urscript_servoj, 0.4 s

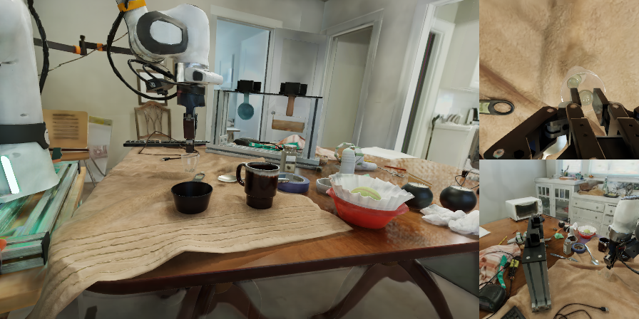R joints 11 -8 -14 -160 -5 154 22, 379 -11 84, 0 0 -100, 35 94 0, 17. Camera 195 -650 210, 46 86 -22, 89 -46 8
servoj([0.1944, -0.1320, -0.2443, -2.8011, -0.0896, 2.6792, 0.3834])
rq_move(205)

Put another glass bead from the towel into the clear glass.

servoj([0.2053, -0.0846, -0.2518, -2.7952, -0.0744, 2.7174, 0.3763])
rq_move(254)
